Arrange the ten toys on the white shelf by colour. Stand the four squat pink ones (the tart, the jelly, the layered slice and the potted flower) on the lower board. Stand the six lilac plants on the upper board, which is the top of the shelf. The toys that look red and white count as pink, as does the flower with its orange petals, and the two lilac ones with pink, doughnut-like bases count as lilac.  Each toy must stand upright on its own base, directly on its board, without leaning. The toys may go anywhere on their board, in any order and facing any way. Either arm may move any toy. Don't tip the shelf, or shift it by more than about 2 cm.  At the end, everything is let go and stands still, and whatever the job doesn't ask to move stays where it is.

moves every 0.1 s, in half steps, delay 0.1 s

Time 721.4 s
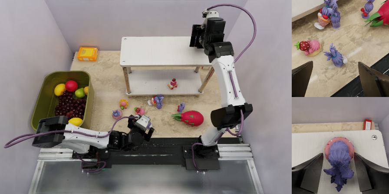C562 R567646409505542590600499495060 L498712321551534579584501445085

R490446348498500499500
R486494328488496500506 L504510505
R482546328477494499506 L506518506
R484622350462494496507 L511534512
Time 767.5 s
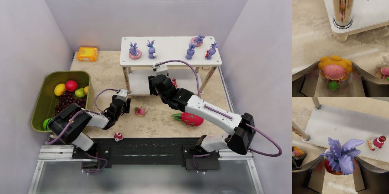C562 R513676366480546587597500523047 L465734364521547585597501475057

R571364487494522494490 L512412493
R573364491496522492490 L528378497505500496490
R570378506494522491490 L578386509503500495490
R565400514492522487490 L614418516
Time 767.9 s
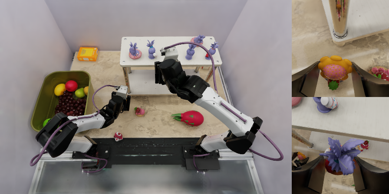C562 R520650366485543589599503516047 L469717365524544587596500474057

R562424534490522486490 L643466527494496501490
R557434547490520486490 L650492534493492503490
R551462572493516488490 L648494548496488499490
R540486589492512490490 L651480559502486494490
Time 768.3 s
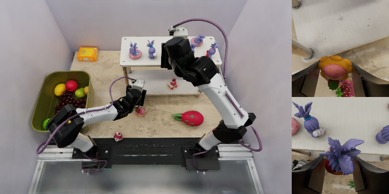C562 R527635375496544590600502504047 L493713368524549584595504470057

R521524584492504490490 L636474578504486491490
R503540579494496491490 L620478587504488491490
R493544551497492493490 L580494593502490494490
R487530534503492499490 L553506595501492496490
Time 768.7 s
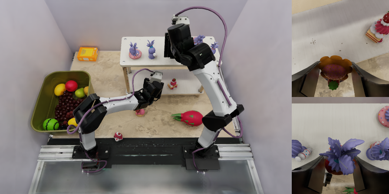C562 R532642387502550587600497500047 L515709380524547585596502472057

R487514523506494502490 L524522580501492496490
R491496513511496505490 L511532567501496496490
R498488503509496504490 L512530539
R504490498508496503490 L518522524503502492490
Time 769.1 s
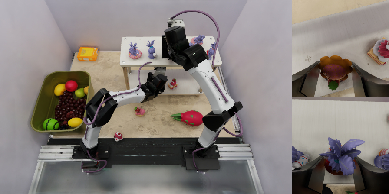C562 R529647391500549587600497501047 L515715390518549585597505476057

R505494496506498502490 L523508520505502489490
R505496496 L523502523506502487490
R505496496 L522500522506502487490
R505496496 L520498520508500488490
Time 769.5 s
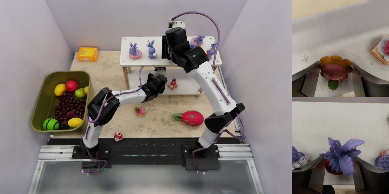C562 R530647391500547588600498501047 L516717390519550584597504475057

R505496496 L518496519508500488490
R503496495 L517496518507500490490
R503496495 L515496517507500490490
R503496495 L513496516504500491490
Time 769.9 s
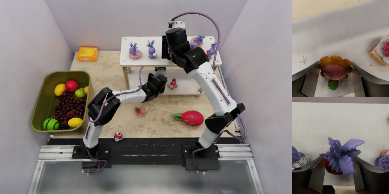C562 R529647391499547588600498502047 L517717391520549585597504475057

R503498495 L512496515504500491490
R503498495 L509496511503500492490
R502498497 L507496507
R501498498 L505498503
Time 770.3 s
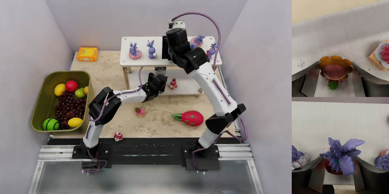C562 R530647391499547588600498502047 L518717392521547586597501475057

L503498499
hold
hold
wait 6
R501498498500500500523 L500498500500500500522
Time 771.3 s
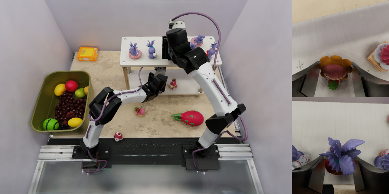C562 R530647391499547588600498502047 L518717392522547586597500475057

R501498498500500500523 L500498500500500500522
R501498498500500500522 L500498500500500500521
R499494502
R501492503
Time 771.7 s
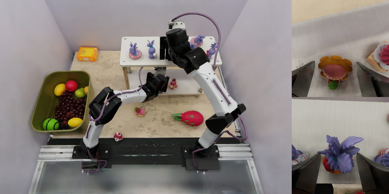C562 R530648390500548588600497502069 L518717392522547586597500475078

R499492502
R498494503
R500482471 L492484468
R499468440 L485472440
R509448396502496501506 L468454395
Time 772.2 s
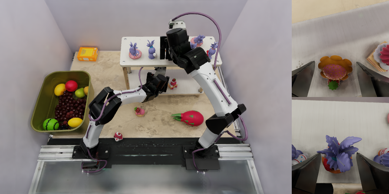C562 R531646389499548588600497503069 L518717392522547586597500475078

R518430363502494504505 L453438361503500502500
R555426354509478508509 L428452347506508502506
R588434359514464512506 L403480352509512501506
R605458377522454510510 L377522366511516502508
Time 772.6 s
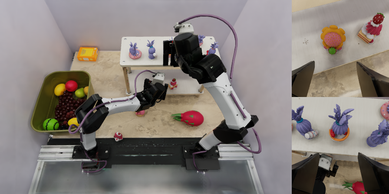C562 R536633367488543590599502512079 L511709368529545585595499469083

R596466398529446510506 L373542380514520500500
R555476431534446506500 L387542395517524497500
R521482457535446501500 L405534404519528493500
R490490479530450498500 L435518424518528490500
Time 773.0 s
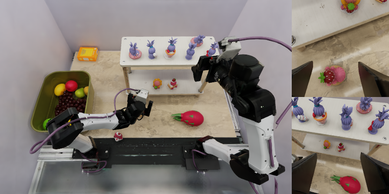C562 R559626348475524594597505524085 L490717351535542584592500461085

R478494493526456498500 L450514438517524492500
R470498506516462498500 L477508463512518496500
R466500511508470498500 L490508479508512498500
R472500517504478498500 L498508489505508503500
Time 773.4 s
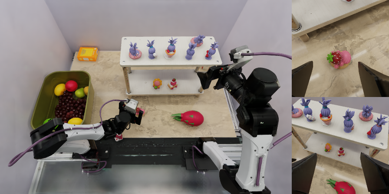C562 R559624345464515592593501537085 L485717344544534583589498454085

R478506522501486498500 L495514489504506505500
R486508522498490499500 L491520489502506508500
R489510524498492499500 L491522489500504507500
R492512523498494499500 L492520490499504509500
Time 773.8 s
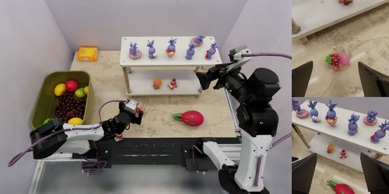C562 R557623345460513591591499541085 L484717344545533583588498453085

R494512520 L496510495
R498508511 L499504497
L498504499
R502496497 L498504499
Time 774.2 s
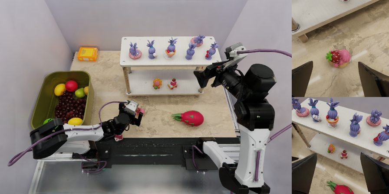C562 R556625348458515589590500543085 L484718343546534582587500451085

R503496495 L498504499
R502498497 L498504499
L498504499
L498504499
L498504499
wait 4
L507514504500496500500
L513526509
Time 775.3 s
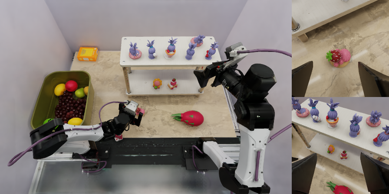C562 R556625348458515589590500543085 L484719343546534582587501451085

L521542519501492498500
L526542529503488492500
L528536540506488487500
L533528548508490484500
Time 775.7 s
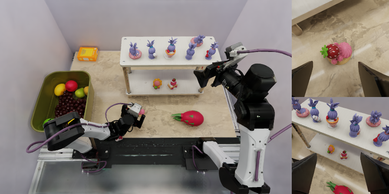C562 R556625348458515589590500543085 L486732344542542581587506452085

L534510551512492479500
L535498552511494476500
L533486544512498479500
L528490533509500487500
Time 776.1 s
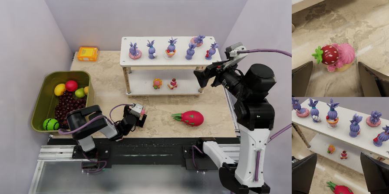C562 R556625348458515589590500543085 L488737349541538583589502455085

L521490523506500492500
L517488518505500496500
L513488516
L511488517
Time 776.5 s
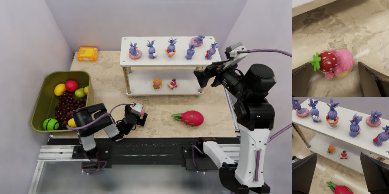C562 R556625348458515589590500543085 L489737349542536583589501455085

L512488515
L512488515
L510490514
L508492510
L504496505
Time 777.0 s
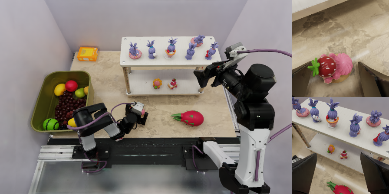C562 R556625348458515589590500543085 L491736351542535584589501455085

hold
hold
hold
L500500500499500497460
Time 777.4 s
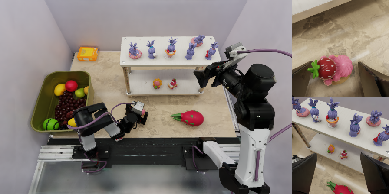C562 R556626348458515589590500543085 L491736351542534584589501455085

L500498500499500497460
L500498500499500497460
L500500500501500498460
L500498500501500498460
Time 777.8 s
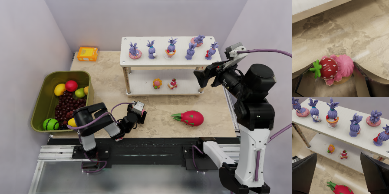C562 R556626348458515589590500543085 L491736351542535584589501455065

L500498500501500498460
L498474499
L497450498
L495414497500494500490
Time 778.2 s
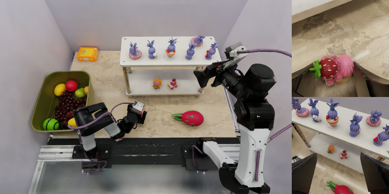C562 R556626348458515589590500543085 L491735351542535584589501454065

L496386499500488500490
L503392528498460503490
L502414554494434508490
L501456582488414514490
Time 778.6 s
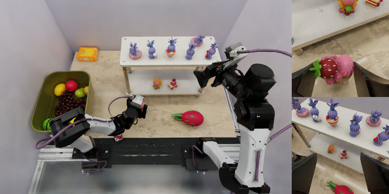C562 R556626348458515589590500543085 L495713356535528589593495465065

L489486596486402517490
L469510609489406517490
L456516617493416517490
L436522608497438515490
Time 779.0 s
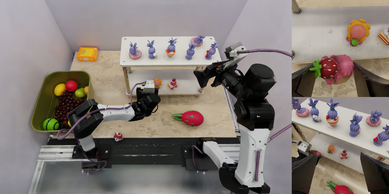C562 R556626348458515589590500543085 L501710374498534594600496504065

L434522596498460513490
L446524563501480510490
L466522545502490508490
L490514527504496505490
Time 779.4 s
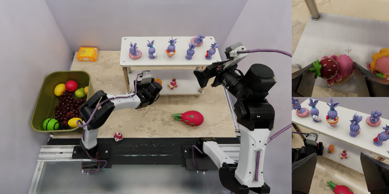C562 R556625348458515589590500543085 L492716387480535591598501521065

L500514514
L502512508
L500512507
L497508505
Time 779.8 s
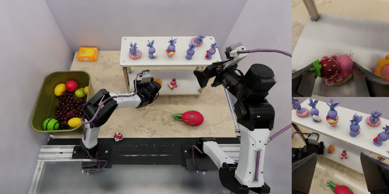C562 R556625348458515589590500543085 L493718389480534592598500521065

L493506503
L493504500
L494502498
L492504497
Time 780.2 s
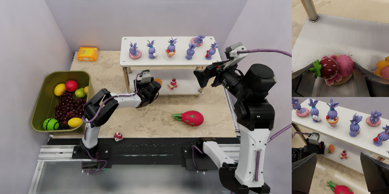C562 R556625348458515589590500543085 L493718390481534592598500521065

L492504497
L492504497
L492504497
L492504497
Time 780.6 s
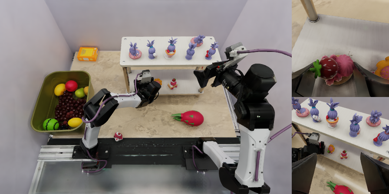C562 R556625348458515589590500543085 L493718390481534592598500520065

L493504496
L493504496
L494504498
L495502497
L497500498
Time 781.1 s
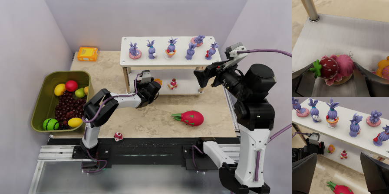C562 R556625348458515589590500543085 L493719389480534592598501521065

hold
hold
hold
hold
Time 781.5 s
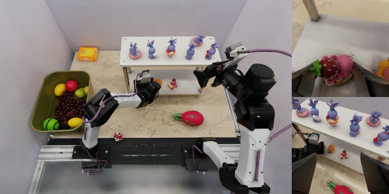C562 R556625348458515589590500543085 L492718389479533592598501521065

hold
L501502498498500499522
L500502500498500499522
L500500500498500499521
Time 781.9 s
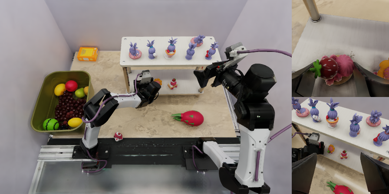C562 R556625348458515589590500543085 L492719389479534592598502521083

L502500501
hold
hold
L503498502
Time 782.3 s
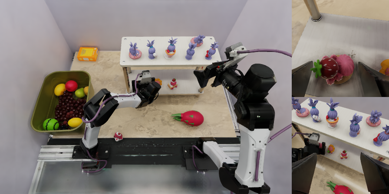C562 R556625348458515589590500543085 L492719389479534592598503522086

L512484472
L517470442
L521442403501504498500
L522408376501506496500
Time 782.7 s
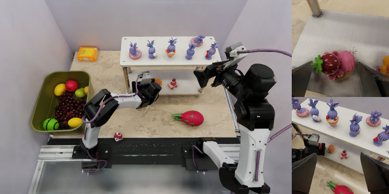C562 R556625348458515589590500543085 L494720384479536591598504521086

L491368379496514492500
L457348395490520493500
R477524492496490499500 L426344420483530496500
R453546484493480500500 L414354431479540498500
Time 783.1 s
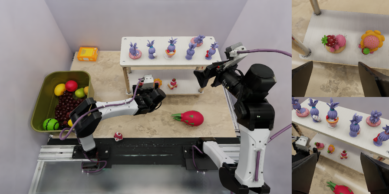C562 R556625348457515589590500543085 L493696367490537592599497512086

R421584472487466498500 L415370437481552504500
R405608466485460497500 L416382438482560510500
R394614464486458496495 L424386438488566511500
R392614467488460497495 L431384438495570511500
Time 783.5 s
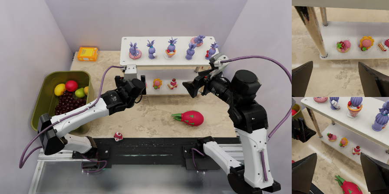C562 R541641341438524575577503563084 L478673360510541590599492493086

R392612472492462497500 L440368439506572506500
R391610473494464498500 L444354436514572500500
R389608472497466498500 L446350433523570498500
R384604472498466499500 L450350431528570497500
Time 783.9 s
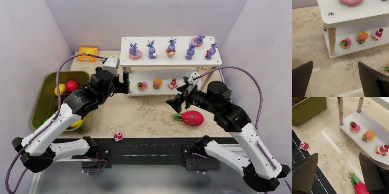C562 R523661333423533555559505580080 L464651354532536587595491469086

R383602471500466500500 L460360430533564498500
R380602471502468501500 L471370431534560499500
R378606470503470502500 L491396437532554502500
R376604466505470503500 L503416445528548502500
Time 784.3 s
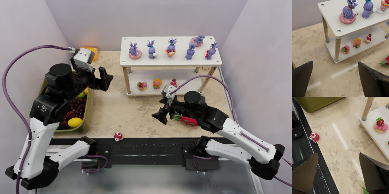C562 R506680326415539537542505591080 L452631348547522586588493454086

R377600465506470506500 L518446454521540502500
R377588462509470511500 L525466466515534503500
R375588461510470514500 L528480475511528502500
R374592455512470515500 L522480481511520502500
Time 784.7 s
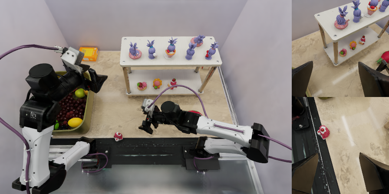C562 R488701318413544521526505596080 L452627344556518581583496444086

R382582458512472518500 L517478485511516502500
R389570461515472522500 L515478488512512500500
R410546469513478523500 L511478491512510500500
R427528473513480523500 L509484494509506501500
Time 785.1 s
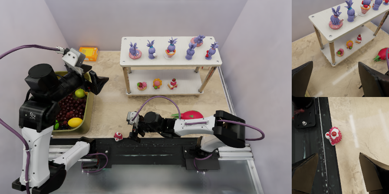C562 R472719312411543511514504599080 L453626342559517579580497440086

R453502481511486519500 L504486498507504500500
R470482487510490518500 L501486498506502499500
R483474493507492514500 L500490500
R489478495507494512500 L499494502
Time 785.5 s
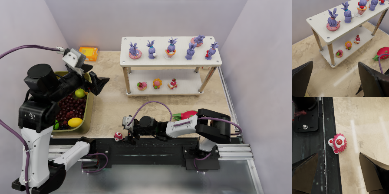C562 R467721310408538509511502599080 L454624342562515577578499438086

R493486493504494508500
R494488494504494508500
R496492492504494505500
R497496493502494504500 L497502501
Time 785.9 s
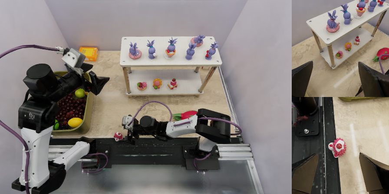C562 R466719310407535509509500600080 L454624342562514577578500438086

R502502494
R503506495
R506508499
R506510499
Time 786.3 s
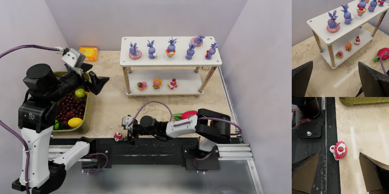C562 R466718310406533507507499600080 L454624342562514577578500438086

R506510499
R504508501
R503506502
R502504501
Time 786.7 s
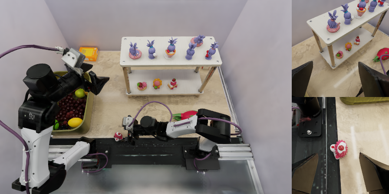C562 R466718309406534507507500600080 L454624342562514577578500438086

R502504501
R502504501
R502504501
R502504501
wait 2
R484520502
R470536502499496497500
R450560503
R431560503501494503500
